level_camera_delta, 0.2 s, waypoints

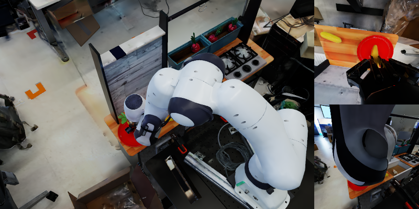R -105 1217 606, -5 98 17, -72 8 -69, 21. Camera 1414, 0 85 52, 100 0 0

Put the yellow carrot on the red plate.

R493541493499515499479
